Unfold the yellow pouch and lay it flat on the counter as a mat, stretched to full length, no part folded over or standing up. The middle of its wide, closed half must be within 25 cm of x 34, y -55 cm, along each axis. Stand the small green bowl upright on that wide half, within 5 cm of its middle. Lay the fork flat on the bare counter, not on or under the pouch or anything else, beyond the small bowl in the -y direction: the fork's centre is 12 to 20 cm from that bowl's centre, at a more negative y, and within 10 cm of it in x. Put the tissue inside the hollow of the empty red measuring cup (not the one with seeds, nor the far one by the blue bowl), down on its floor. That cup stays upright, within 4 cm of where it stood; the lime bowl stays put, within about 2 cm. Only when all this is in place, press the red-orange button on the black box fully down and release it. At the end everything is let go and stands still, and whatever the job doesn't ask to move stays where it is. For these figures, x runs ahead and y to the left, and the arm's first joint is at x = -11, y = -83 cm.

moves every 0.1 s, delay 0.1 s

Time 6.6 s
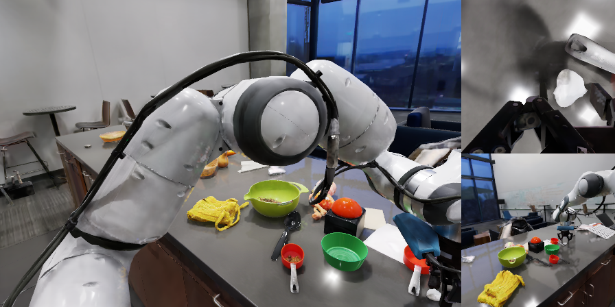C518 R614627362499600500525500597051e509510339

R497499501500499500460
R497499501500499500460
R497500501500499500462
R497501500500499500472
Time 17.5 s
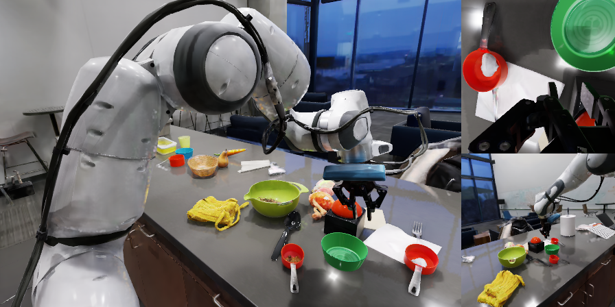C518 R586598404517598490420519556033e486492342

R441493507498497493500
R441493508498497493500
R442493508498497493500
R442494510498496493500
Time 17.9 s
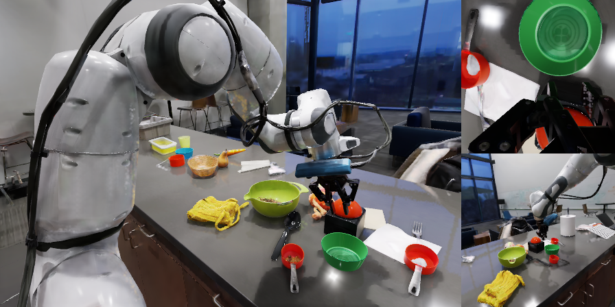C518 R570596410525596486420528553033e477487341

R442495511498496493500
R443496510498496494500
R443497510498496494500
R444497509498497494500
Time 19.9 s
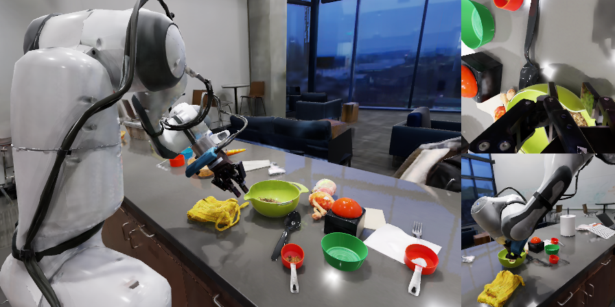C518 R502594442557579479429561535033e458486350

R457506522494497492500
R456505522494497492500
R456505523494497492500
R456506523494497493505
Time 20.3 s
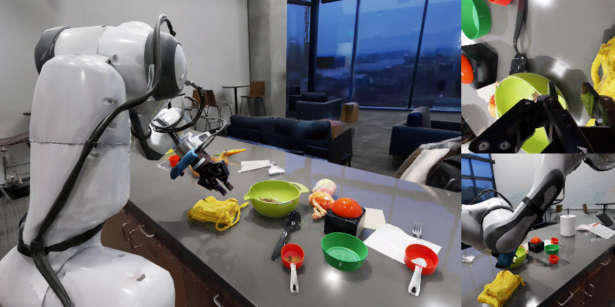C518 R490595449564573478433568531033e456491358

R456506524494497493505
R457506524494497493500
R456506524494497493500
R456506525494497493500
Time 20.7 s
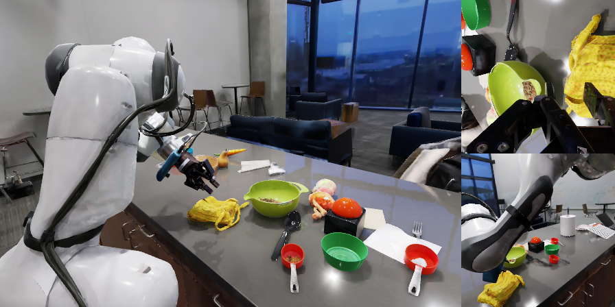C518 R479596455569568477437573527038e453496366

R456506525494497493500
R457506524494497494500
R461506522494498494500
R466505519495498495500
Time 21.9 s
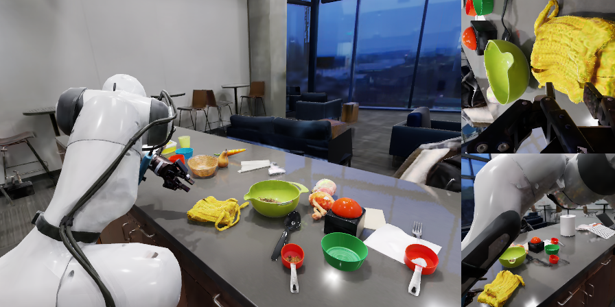C518 R456600469579557476447582520038e440515383

R489499504495497499500
R491499503495497499500
R493498502495497500500
R495498501496498500500
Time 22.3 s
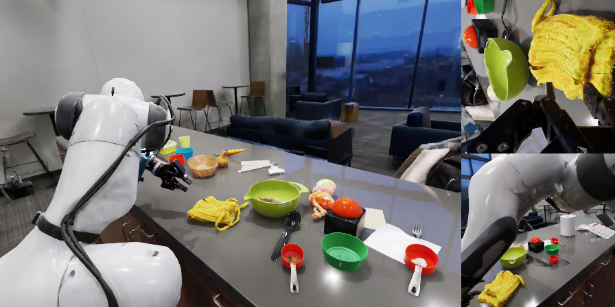C518 R454600471580556476448583519038e439517384

R497497500496498500500
R498497499496498500500
R498498498496498500500
R497498499496498501500
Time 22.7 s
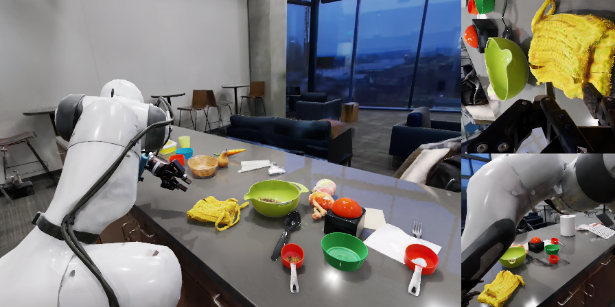C518 R454600471580555476448583518038e438518384

R498499499497498500500
hold
hold
hold
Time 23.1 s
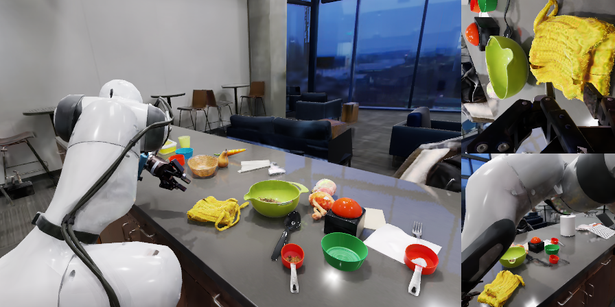C518 R453599471580555476447584515038e438518384

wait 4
R510510504
R519521508500500498500
R526530512
R529537515500500498500
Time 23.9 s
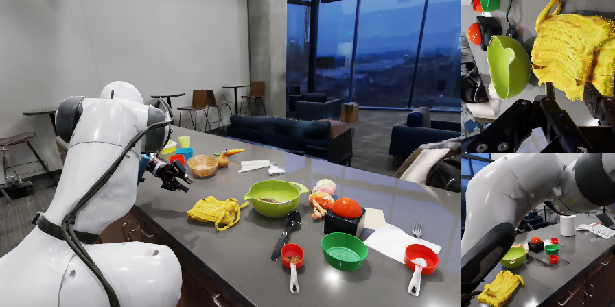C518 R456601471581553475449585515038e438520385

R529539517500500499500
R522534515
R516528512501499501500
R510523509
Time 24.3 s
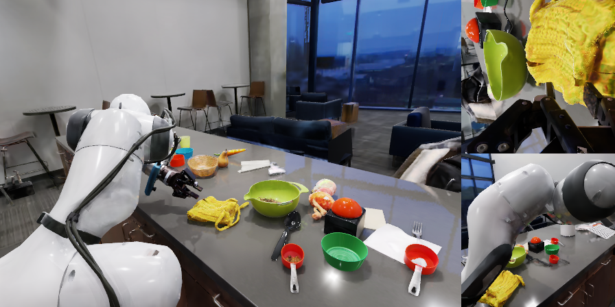C518 R465611474583548474454588513038e439527389

R507519507501499503500
R510516504501499503500
R514513502502499503500
R518510501502499503500
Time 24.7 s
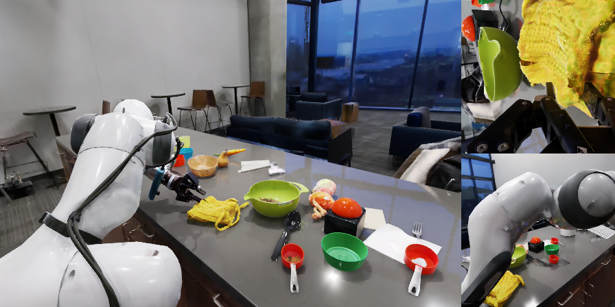C518 R467615474584548474454588513038e439529390

R520508498502499503500
R516507497501499503500
R514506496501498503500
R512504495501498503500
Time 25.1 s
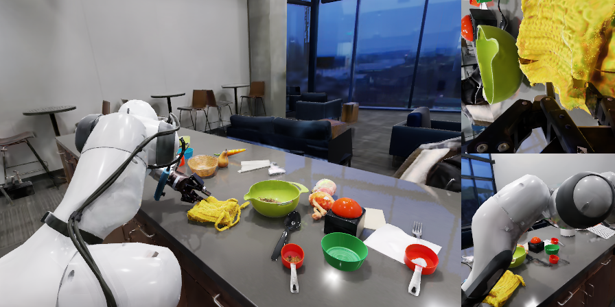C518 R472616474583548473454588514038e442529390

R512503494501498503500
R511502494501498503500
R512502494501498503500
R512502493501498503500
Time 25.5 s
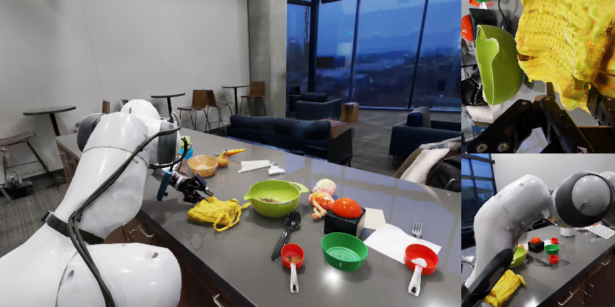C518 R474616474583548473454588514038e443529390

R513502493501498503500
R511502493501498503500
R508502494501498503500
R505502495502497503500
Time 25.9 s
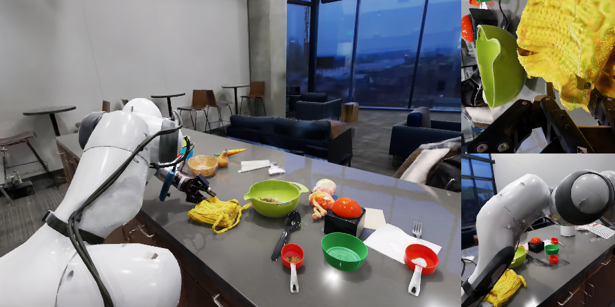C518 R476617473583548472454587514038e444528390

R503501495502497502500
R503501495502498502500
R503501495502498502500
R503502494
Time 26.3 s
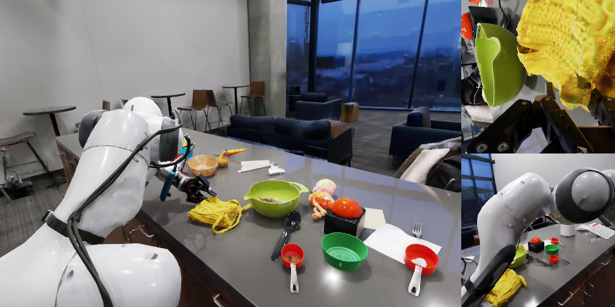C518 R477616474583549474453587514038e444526389

R502503493500499501462
R500504492500500501462
R498505494499500500466
R497505496500501500476
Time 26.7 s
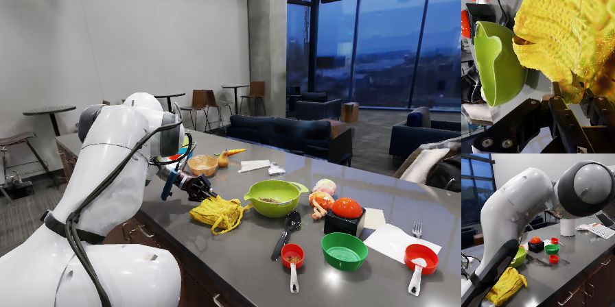C518 R478616472583550476452586514016e446523388

R497503499500501500484
R497502501500501501484
R498501502500500501484
R498501502
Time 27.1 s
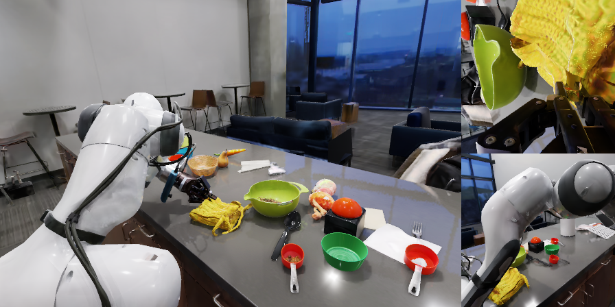C518 R478617472583550475452587514016e446523388

R498500502
R499500501
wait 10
R494482493500502501490
R489462486500503501490
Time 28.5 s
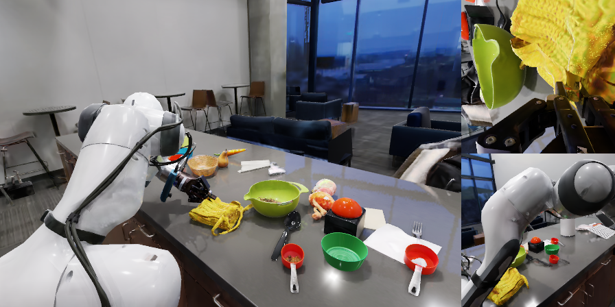C518 R478617472583551476451586514016e446522387

R484443478500504502490
R482429471499505501490
R483423471499505501490
R486422473500504500490
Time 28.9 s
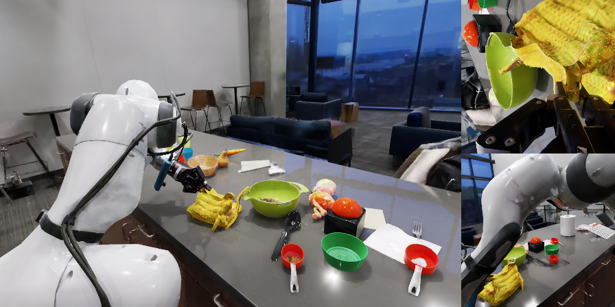C518 R472600469579554473449584519016e445514382

R491423482505502497490
R494425490510500494490
R497427499514499492490
R499427505516499490490
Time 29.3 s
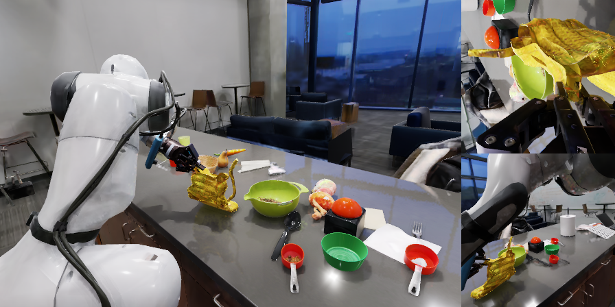C518 R469578469579557478449581528016e444505375

R504431516519498489490
R508434526521498487490
R512449535520497488490
R514462542519496490490
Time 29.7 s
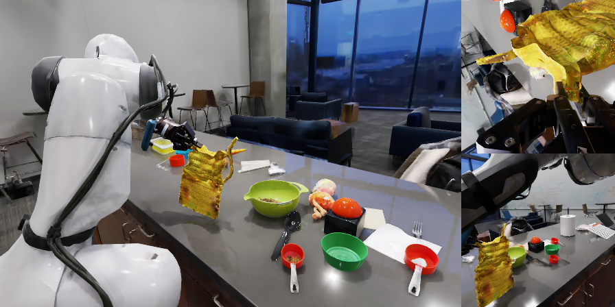C518 R470558475584554490454578542016e443499370

R515472545517496491490
R517482548516496492490
R517488550515496492490
R517494552514496492490
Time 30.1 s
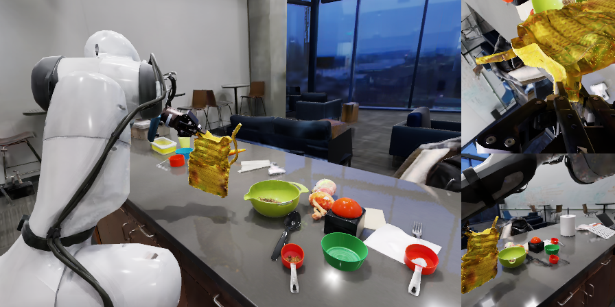C518 R474552486586551502455573551016e444500370

R517498554513496492490
R517499555513496493490
R517500555513496493490
R512514541516500492490
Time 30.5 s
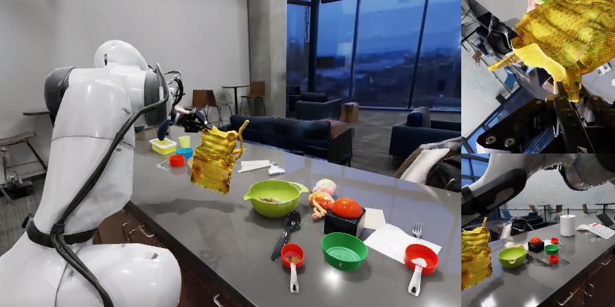C518 R479551501588547513455567559016e444505375

R508528526518504491490
R503528515514505492490
R496530500512506492490
R492528489510507493490
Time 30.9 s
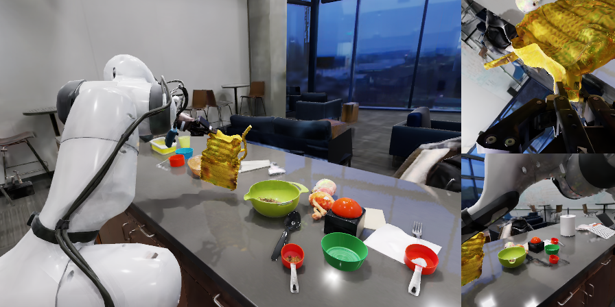C518 R482560506590542515460560569016e444510379

R490528479509508493490
R489528470508511492490
R487529465507512492490
R486530463506513492490
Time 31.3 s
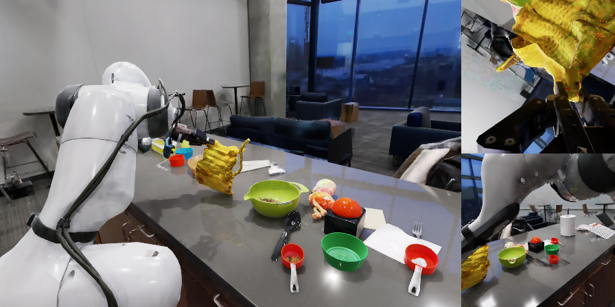C518 R478568501591539512467555577016e442512380

R485531462505514492490
R484531461504515493490
R484531461504515494490
R482530462504514494490
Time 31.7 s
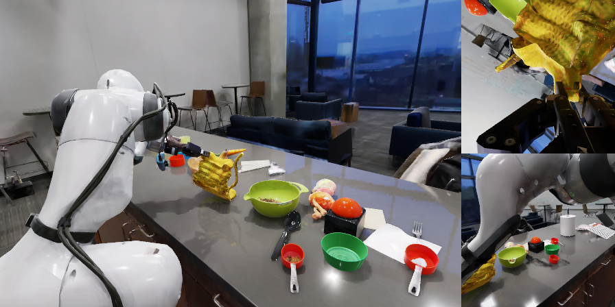C518 R473579490594535501480552583016e438514382

R482529463505514494490
R481527466504512495490
R481526468503510495490
R481524470502509496490
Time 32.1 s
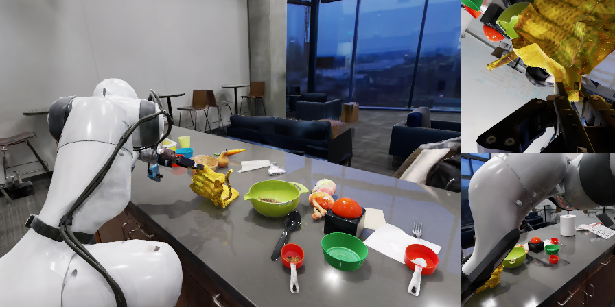C518 R467588483594534493489549586016e435517383

R481523470501508496490
R480522471501508496490
R480522472501508496490
R485515478501506496490
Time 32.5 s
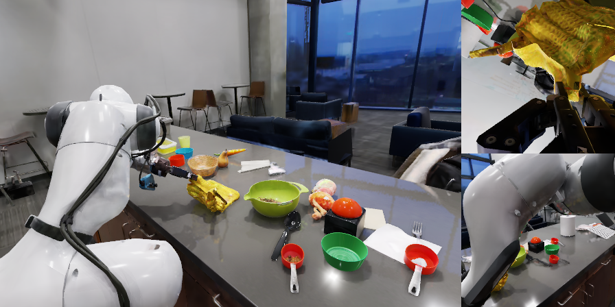C518 R461595476593535487494548588016e433520384

R487514479500506496490
R488512480500506497490
R488512481500506497490
R489509483501505497490
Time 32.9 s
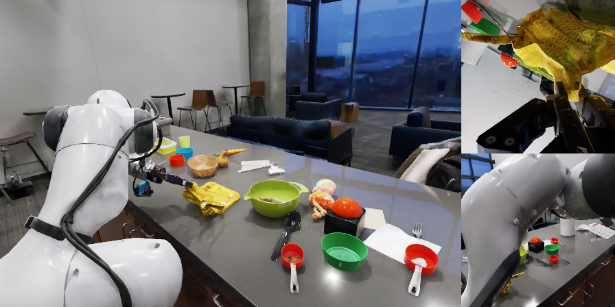C518 R457601471592535483498547588016e430522385

R490508485501504496490
R491507486500504496490
R492506486500504497490
R492506486500504497490
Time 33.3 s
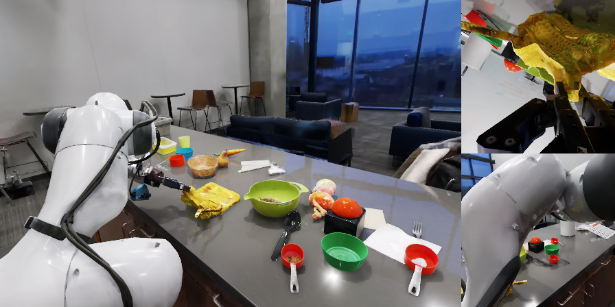C518 R455603470592535482499547588016e430523385

R492505487500504497490
R492505487500504496490
R493504488500504496490
R494502489500503496490
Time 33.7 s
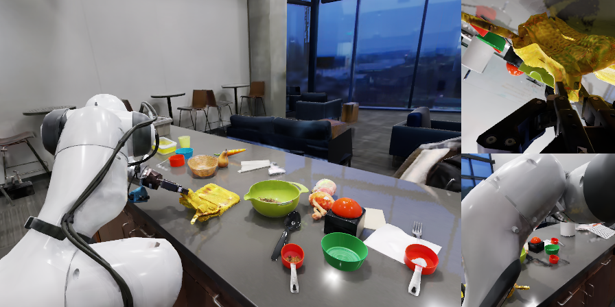C518 R454605468592535481501546589016e429523385

R496501491500503497490
R497500492500503497490
R497499492500503497490
R498499493500503497490
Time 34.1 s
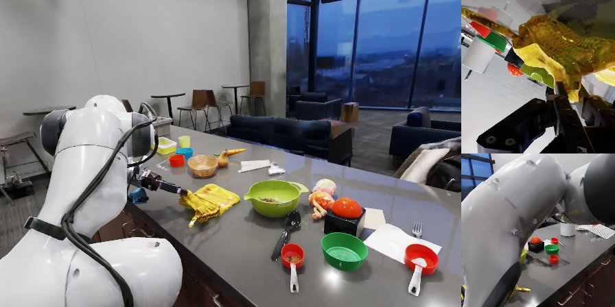C518 R453605467592534481501546589016e428524385

R498500494500502497490
R498500497
hold
hold
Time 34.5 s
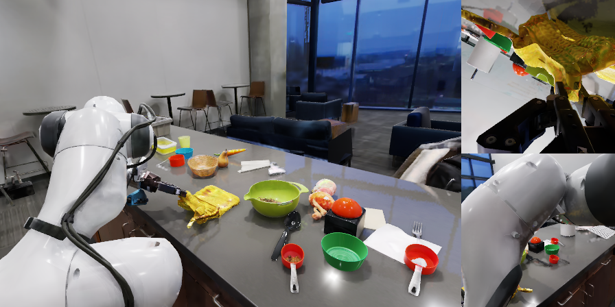C518 R452606465592532479504546589015e428524385

R501499502
R501499502
R501499502
hold
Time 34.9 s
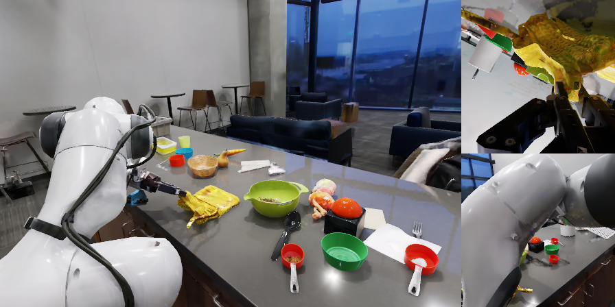C518 R452605465592532478505546589015e428525386

hold
hold
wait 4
R500501500499500501529
R501501500499500501529
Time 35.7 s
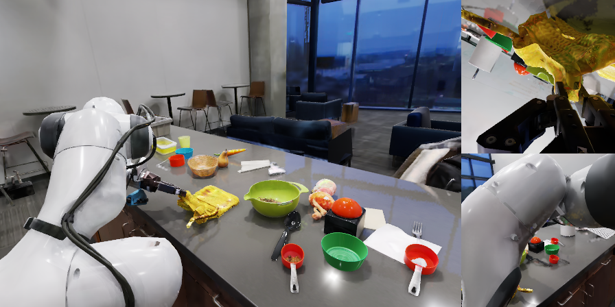C518 R452605465592532479505546589016e427525386

R501501501499500501529
R501500501499500500520
R501500501500500500510
hold
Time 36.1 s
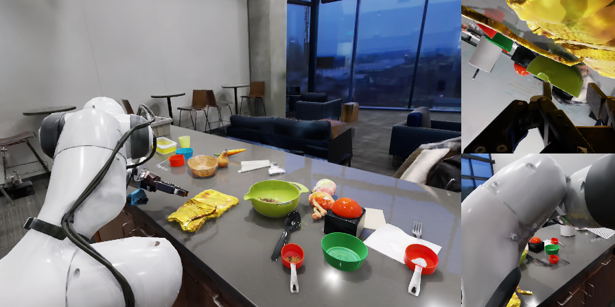C518 R452605465592532478505546589045e427525386

hold
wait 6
R496487501
R493474501
R496466498498499505500
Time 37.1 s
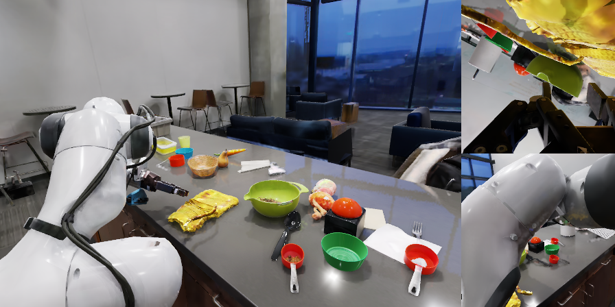C518 R452604466592532478505546589045e428524385

R501461493497498509500
R511466486495496516500
R520473480494495522500
R529483475494493526500
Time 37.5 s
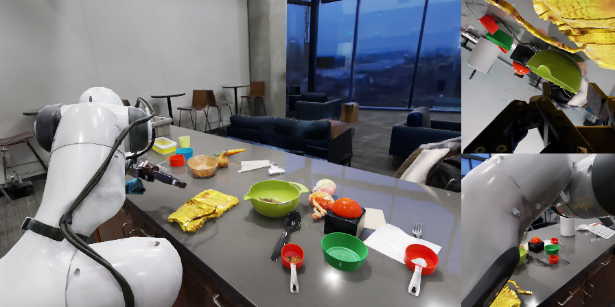C518 R452596467589540478500549587045e430519382

R534487471494493527500
R534490467494492527500
R532491464493491527500
R530492463494491527500
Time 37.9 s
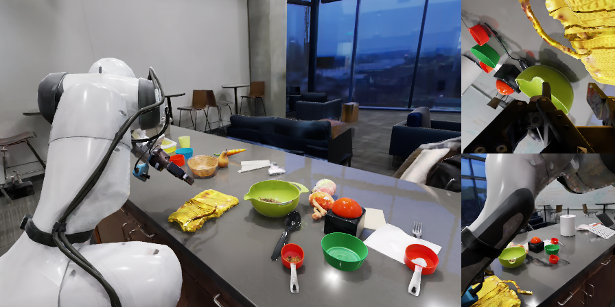C518 R462593463574564478480552583045e442503373

R528492463494491527500
R528493463494491526500
R527493463494491526500
R527495463494492526500
